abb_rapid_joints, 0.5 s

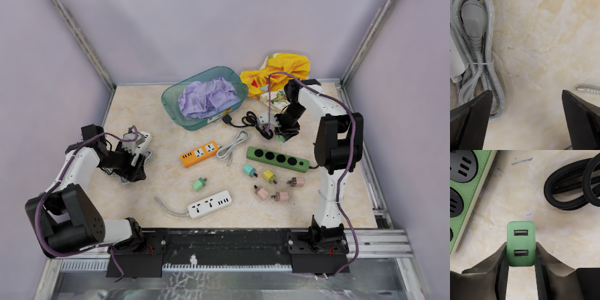R joints 7 124 103 -72 -17 -97, 401 -238 62, -10 30 -95, 97 24 -3, 26. L joints 20 78 49 -48 28 49, 243 334 80, 34 -37 -86, -56 -82 13, 76. Camera -112 -22 857, 49 3 -87, 0 -100 -3
T_ROB_R: MoveAbsJ [7.2,123.6,102.6,-72.0,-17.4,-96.8], vmax, fine, tool0;
T_ROB_R: g_MoveTo 26.2;
T_ROB_L: MoveAbsJ [20.0,77.8,49.0,-48.3,28.0,48.9], vmax, fine, tool0;
T_ROB_L: g_MoveTo 75.6;

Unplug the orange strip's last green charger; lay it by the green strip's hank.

T_ROB_R: MoveAbsJ [7.4,122.6,95.3,-63.3,-11.5,-96.0], vmax, fine, tool0;
T_ROB_R: g_MoveTo 0.0;
T_ROB_L: MoveAbsJ [25.1,79.9,52.2,-47.2,20.2,51.4], vmax, fine, tool0;
T_ROB_L: g_MoveTo 75.7;
